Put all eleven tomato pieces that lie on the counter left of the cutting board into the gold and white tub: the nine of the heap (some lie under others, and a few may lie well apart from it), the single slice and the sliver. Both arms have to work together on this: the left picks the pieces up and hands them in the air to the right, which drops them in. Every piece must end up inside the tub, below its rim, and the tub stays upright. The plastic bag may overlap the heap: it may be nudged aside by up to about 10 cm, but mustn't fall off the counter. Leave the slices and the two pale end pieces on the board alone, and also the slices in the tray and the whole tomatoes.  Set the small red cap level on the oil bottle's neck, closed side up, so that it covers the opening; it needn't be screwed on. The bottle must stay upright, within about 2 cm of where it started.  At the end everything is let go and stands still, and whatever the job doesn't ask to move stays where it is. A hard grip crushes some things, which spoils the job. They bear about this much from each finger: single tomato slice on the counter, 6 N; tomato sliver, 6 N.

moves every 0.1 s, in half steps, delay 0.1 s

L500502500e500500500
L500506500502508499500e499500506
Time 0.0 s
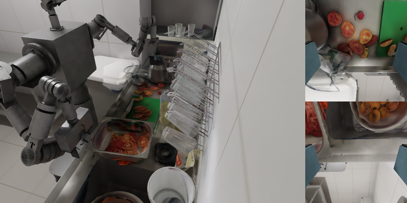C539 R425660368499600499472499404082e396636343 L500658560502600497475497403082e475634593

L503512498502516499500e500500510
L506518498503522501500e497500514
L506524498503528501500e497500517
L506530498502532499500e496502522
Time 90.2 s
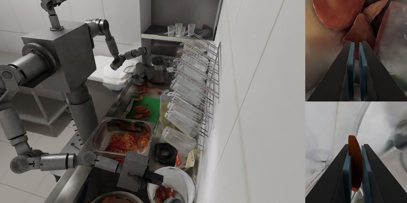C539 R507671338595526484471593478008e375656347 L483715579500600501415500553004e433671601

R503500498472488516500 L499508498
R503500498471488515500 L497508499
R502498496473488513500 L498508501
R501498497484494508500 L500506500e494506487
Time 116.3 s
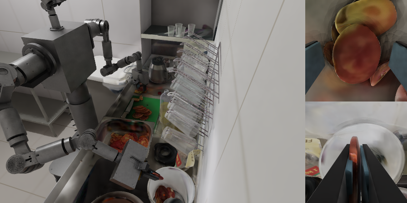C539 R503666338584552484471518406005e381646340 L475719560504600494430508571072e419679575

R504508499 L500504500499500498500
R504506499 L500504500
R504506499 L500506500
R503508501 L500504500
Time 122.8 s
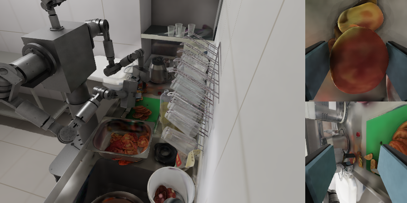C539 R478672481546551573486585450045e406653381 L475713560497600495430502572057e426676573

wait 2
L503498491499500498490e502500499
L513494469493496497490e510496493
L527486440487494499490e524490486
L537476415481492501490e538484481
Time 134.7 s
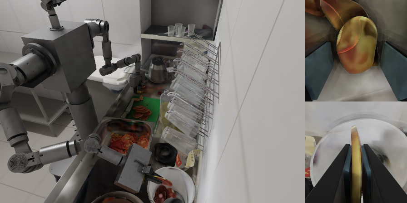C539 R506671338583553484471517406007e383644340 L467723556494599491451489413052e417679578

hold
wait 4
L500502500
L500504500
hold
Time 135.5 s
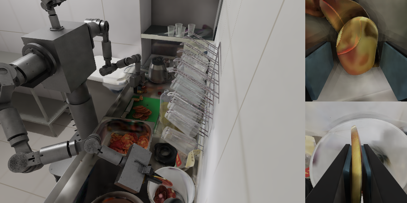C539 R506671338583553484471517406007e383644341 L467723556494599491451489414052e417679578

L500504500
L500504500
L500500500
L500500500
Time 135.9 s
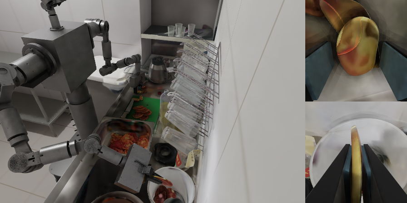C539 R506671338583553484471517406007e383644341 L467723556495599491451489413051e417679578

L500496500
hold
hold
L500502500
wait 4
R500500500500500500540 L500502500500498500474
R500500500500500500540 L500502500500498500474
R500500500500500500526 L499500498500500500489
R500500500500500500507 L500500500500500500490
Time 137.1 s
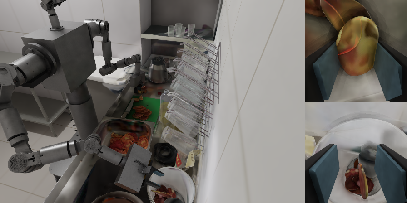C539 R506671338583553484471517406042e383644340 L467723556494599491451489413037e417679578

R491484501 L500488500501500502490
R482468502 L500476500501500504490
R469444504 L502458499500500507490
R458424506 L502442499501500509490
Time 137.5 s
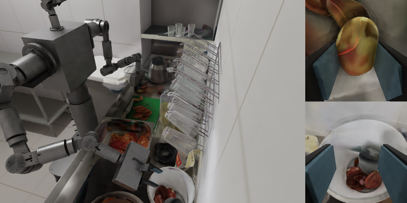C539 R503667339583554484471517406046e382643339 L467720557492599492452489413037e420678577

R475452502 L505464497
R494488499 L505492497
hold
hold
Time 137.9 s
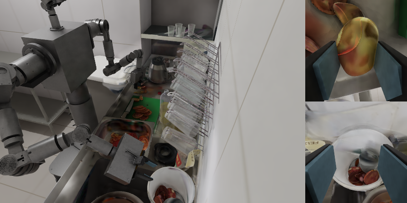C539 R499658339583553484471517406046e381641337 L467713557489599493452488413037e425677575

hold
R509512538508496502500e510506508
R523540641531484503500e533520531
R525562766556472508500e556536561
R500564857573464518500e575544589
R491532719542478513500e544526557
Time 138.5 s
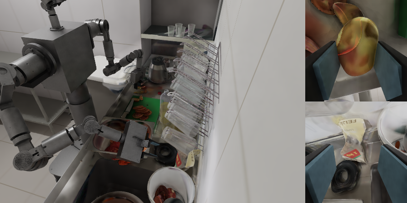C539 R502668380580558514483545412046e388645345 L467713557489599493452488413037e425677575

R462516733543476517500e543524567
R413510853568464533500e560532607
R436498724541474521500e536520572
R428484679532478519500e525514563
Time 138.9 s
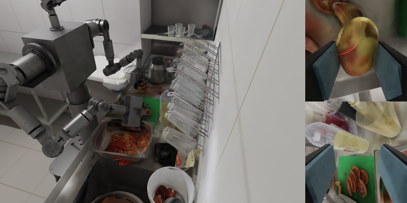C539 R492672436565557550488572432046e399651361 L467713557489599493452488413037e425677575

R395476723542474530500e530514581
R414478659528478520500e521508560
R468490556510492508500e506504523
R496498508
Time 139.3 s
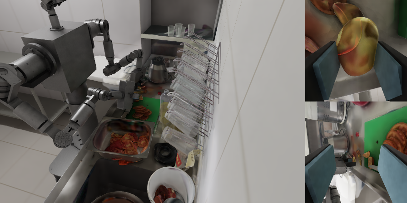C539 R475668474546551573486585449046e404654375 L467713557489599492452488413037e425677575

hold
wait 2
L509496484496508498490e508498497
L534482443486528490490e528490491
L563462393475552481490e555480482
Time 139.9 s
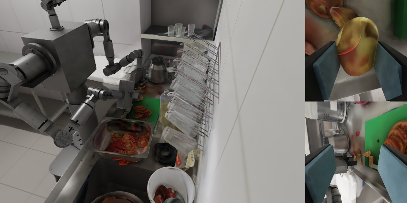C539 R474668474545551573486585449046e404654375 L469713554490599490447486417037e427676574

L572440350466572475490e577468475
L566420323464586471490e591456470
L546402314464592469490e597442466
L520392322466592467490e593434466
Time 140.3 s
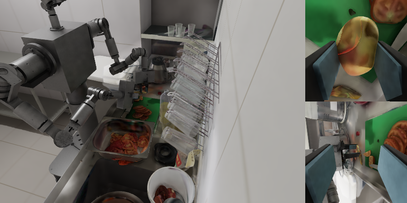C539 R474668474545551573486585449046e404654375 L482699519496595468407484466037e443668568

L496394341470586470490e585428469
L479406369475576474490e575426471
L472424401481564479490e559434477
L473444431487546485490e544446483
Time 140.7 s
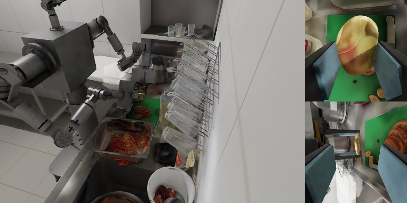C539 R474668474545551573486585449046e404654375 L480677486489587451405504530037e460654562

L484468465493526490490e525468490
L495490489499510496490e508488497
hold
hold
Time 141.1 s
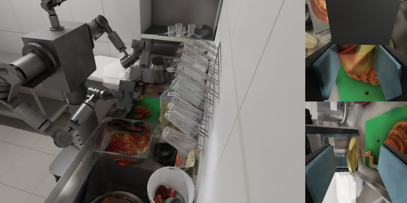C539 R474668474545551573486585449046e404654375 L477671478485585449412512545037e466647560

hold
hold
R500500500500500500460
R500500500500500500460
R498500501500500500470
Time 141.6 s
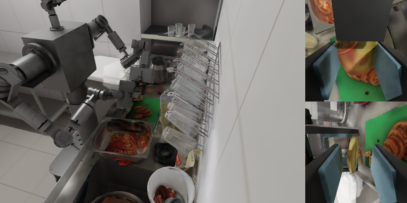C539 R474668474545551573486585450021e404654375 L477671478485585449412512545037e466647560

R500500500499500498489
hold
hold
hold
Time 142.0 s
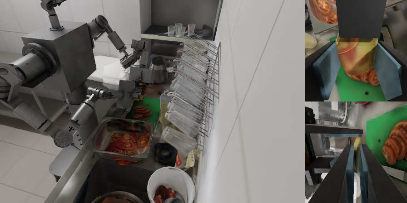C539 R474667475545551573486585450004e404654376 L477671478485585449412512546037e466647560

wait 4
L500500500500500500516
L501498502500500500516
L503488508500500500507
L505478514
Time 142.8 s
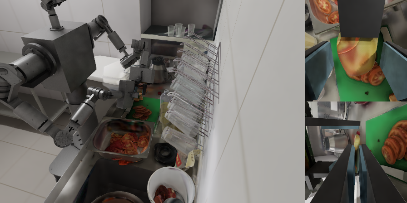C539 R474668474545551573485585450003e404654376 L477671478485585449412512546052e466647560

L506466520
L508458523e523474520
L506476513e517482518
L503496505
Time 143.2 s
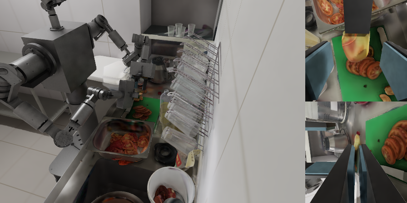C539 R474668474545551573486585450003e404654375 L478664482485585449412512546052e469643562

hold
hold
R516504474495504496497e496500491
R558514403483512485497e487496463
R599520310468524474497e473492431
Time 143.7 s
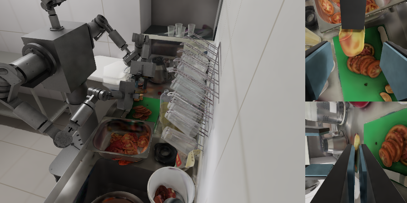C539 R478669469549552570487584447003e403653373 L479663482485585449412512546052e470643562

R614516225450534466497e457486408
R603502163436536466497e445478397
R550496299462522482497e468486442
R529482290461524485497e462482444
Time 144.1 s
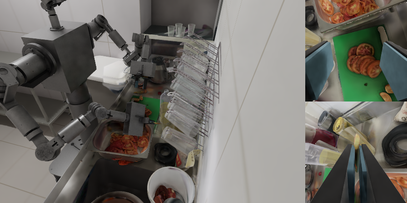C539 R499671413574557535490561422003e394650355 L479663482485585449412512546052e470643562

R523460180436532480498e440472418
R505470296462522490498e461480449
R487466330467518494498e463482460
R474452290455522494498e454476454
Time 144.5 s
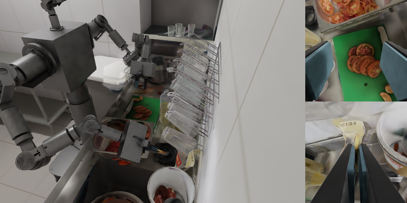C539 R502665364583556502480534408003e386646344 L479663482485585449412512546052e470643562

R475462348469518497498e466482467
R490484446489506498498e488492489
R499498491
hold
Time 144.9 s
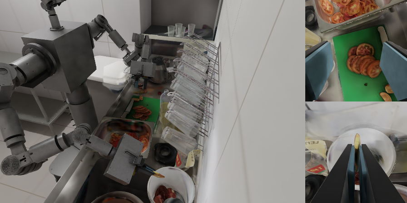C539 R498659339584552484471518406003e380643338 L479663482485585449412512546052e470643562

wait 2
L504504502500496500500e496506501
L512516511502484503500e488518501
L523530523508468509500e477532501
L530546538511452512500e467544501
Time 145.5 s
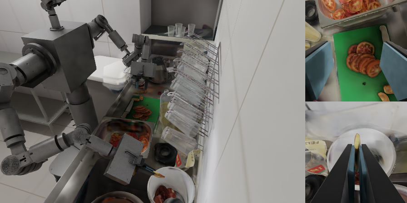C539 R498659339584552484471517406003e380643338 L481666484488586450408509537052e467646563

L533560553513440515500e455556504
L530572574516428520500e445560504
L523580591518418524500e436562505
L510588607521412527500e428562505
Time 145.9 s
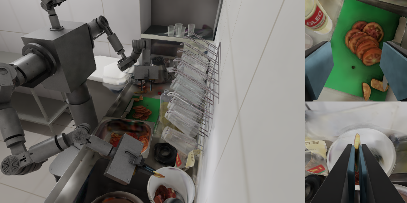C539 R498659339584552484471517406003e380643338 L488680499501591458401495487052e457657563

L492592621523408528500e422558507
L474590629526406528500e420554506
L456582631526408528500e420546506
L442572628526414524500e423538508
